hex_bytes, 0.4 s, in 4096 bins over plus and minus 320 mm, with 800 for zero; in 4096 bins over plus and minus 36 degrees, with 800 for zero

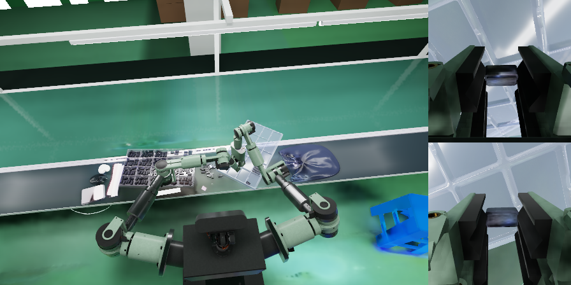R 123 1262 697, 7 100 0, 65 -4 -76, 25. L 101 1271 678, 27 94 22, -64 0 77, 26. Camera 1361, -2 83 56, 100 3 0

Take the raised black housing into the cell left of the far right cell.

800800800800800800BB38007F77FD8087FF7F974B
